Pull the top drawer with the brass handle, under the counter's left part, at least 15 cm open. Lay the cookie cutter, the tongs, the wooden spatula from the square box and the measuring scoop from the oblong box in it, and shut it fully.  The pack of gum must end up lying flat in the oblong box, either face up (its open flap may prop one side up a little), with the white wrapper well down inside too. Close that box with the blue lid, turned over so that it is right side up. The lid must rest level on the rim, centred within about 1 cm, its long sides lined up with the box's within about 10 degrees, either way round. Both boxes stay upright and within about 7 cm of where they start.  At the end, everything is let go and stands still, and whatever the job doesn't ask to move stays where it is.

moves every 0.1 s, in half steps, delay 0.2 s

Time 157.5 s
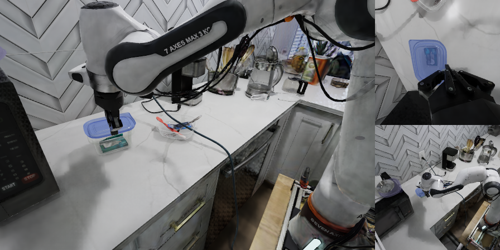C531 R446588370488598519551522417001e570496344

R500526502
R500524504
R500522504
R500516504
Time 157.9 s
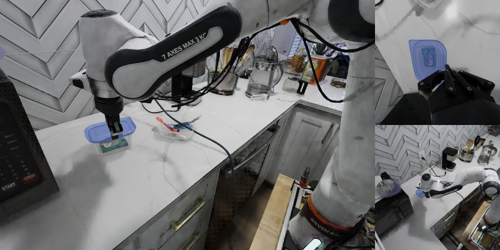C531 R446592370489598517552520417001e569497345

R500512502
R502508502
R502504504
R502504504504502502514
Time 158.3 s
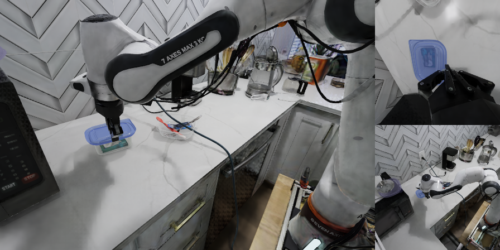C531 R446594370490598517552520417001e568497346

R502504504504502502508
R502504502504504502505
R504504500
R504502500
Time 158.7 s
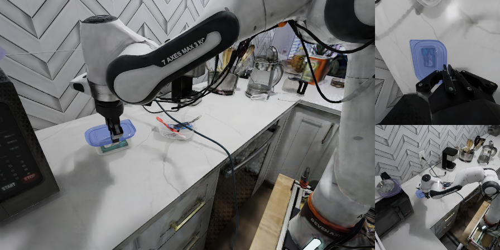C531 R446594370489598518552521417010e568497346

R504498500
R504496500
R502494500
R502494500
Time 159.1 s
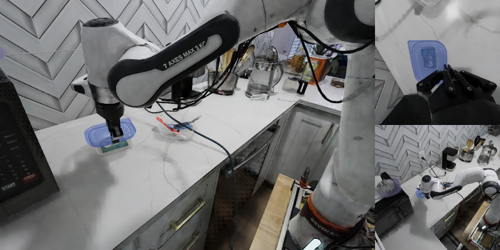C531 R446595370489598519551522417009e568497345

R502496500
R502496500
R504484500
R504474500
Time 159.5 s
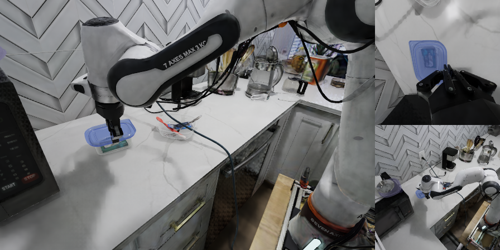C531 R446594370488598519551522417009e568497345

R506458498
R510448497
R510460497
R510474495496500496500
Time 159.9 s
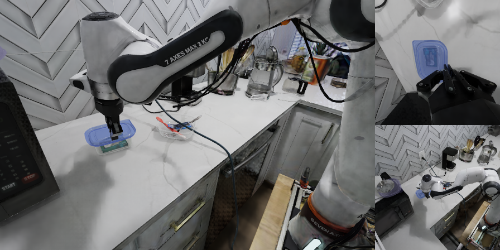C531 R445591370487597520550524417009e569496344

R508488495494498496500
R506498494492498493500
R508502495492498493500
R508502495492498493500
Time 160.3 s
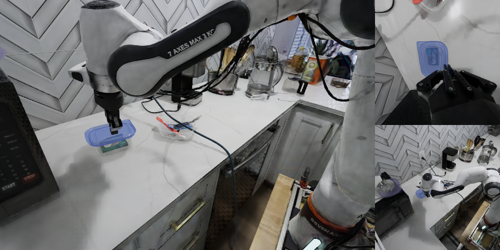C531 R446586371486597522550526417009e571495343

R504500496494496496500
hold
R496498500
R496498500
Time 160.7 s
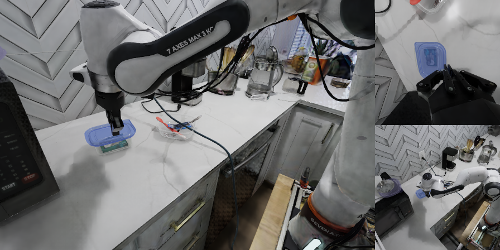C531 R447587370488597520550523417009e571495343

R496500498
R496504498
R496504500
R496504500
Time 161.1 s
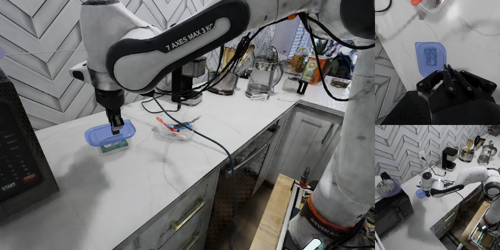C531 R447586370488597519551522417009e571495343

R496504502
R496502502
hold
hold
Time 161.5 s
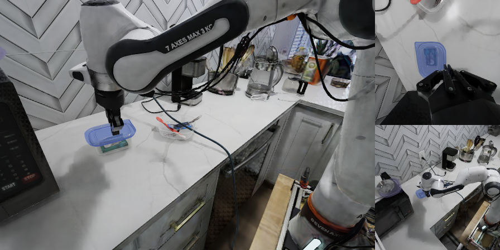C531 R447586370488598518551522417009e571495343

hold
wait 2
R502500496512500507500
R505500492521498512500
R507500486535498522507
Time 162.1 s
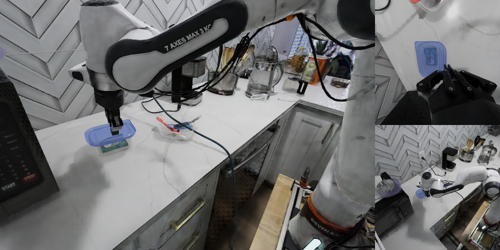C531 R446586370488598518552522417009e571495343

R515500479544500529507
R524500474548502533511
R532498474548502533506
R536496478548502535511
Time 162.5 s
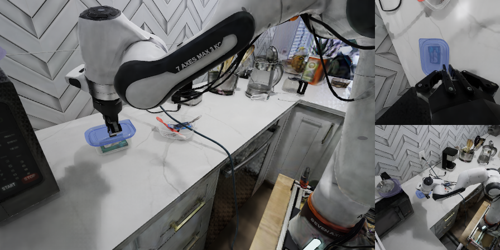C531 R444587369480592532551538423017e572494341

R535496482546502535507
R535498480544500535512
R534498478540500535507
R532500476540498535511
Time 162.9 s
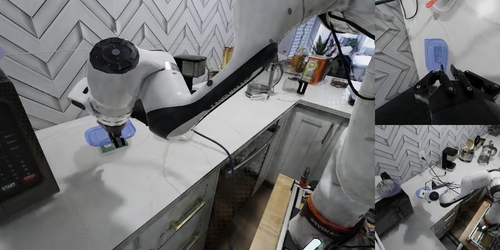C531 R446588367468577555543563436030e576492336

R534498478540500533506
R531502484542500533508
R527506488544500533500
R516522495546500535500
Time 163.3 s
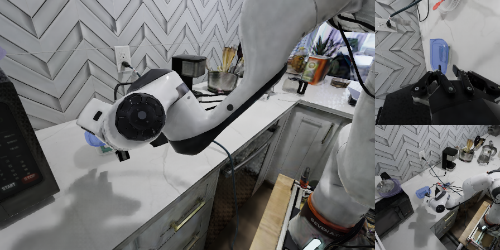C531 R447588365457558569533582452042e577491333

R508540503548498535500
R500550502540498531500
R494554502532496526500
R494542496519496517500
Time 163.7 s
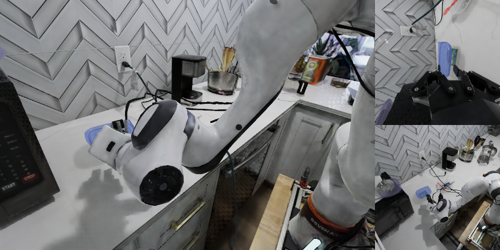C531 R449589366450530581518595476046e573493333

R499528492509496511500
R499514492504496506500
R499504490500496506500
R501502490500496504500
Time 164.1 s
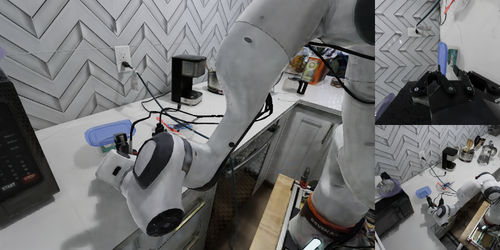C531 R449594367449517584510599487046e564498336

R503506490500496504500
R503506492
R504506496
R506506498
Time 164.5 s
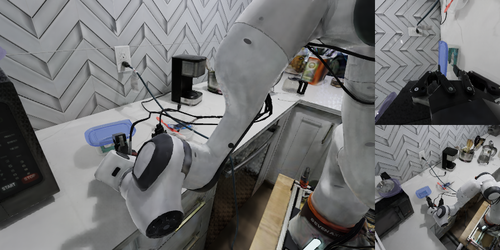C531 R448594367448516584509599487046e564498335

R506506500
R504502500
hold
hold
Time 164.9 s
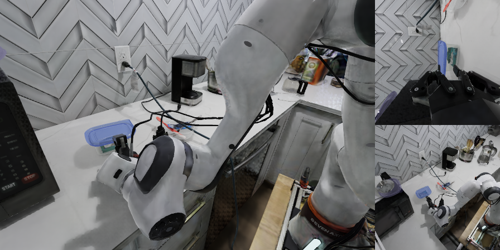C531 R448595366447515583508599487046e564498335

hold
R493500512
R486502523
R480504531
R476508534
R469512536
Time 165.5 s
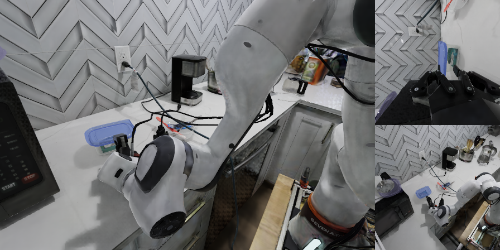C531 R448594368447514583508599488046e564498335

R465518536
R470518526494498498500
R477518516492498497500
R481516509492498497500
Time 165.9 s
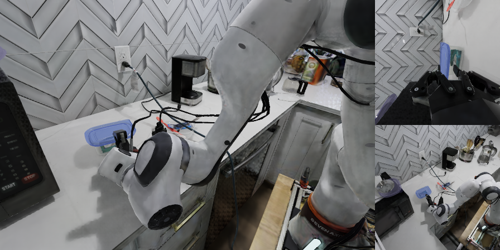C531 R446594372447513584507599490046e563499336

R484514505494500498500
R484512505494500498500
R486512505494500498500
R488500505494500498487
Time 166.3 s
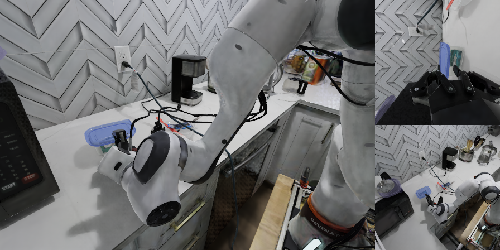C531 R445595373447513584508599489046e562499337

R492484503496500498487
R496470500498500498476
R500460498500500498486
R504464496502500496468
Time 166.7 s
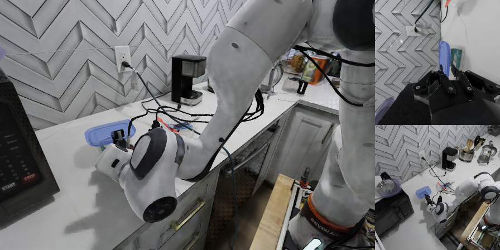C531 R443595374447515583507599486033e562500338

R508470495502500496476
R512480495502500494484
R514486495500500494489
R514486497500502494489
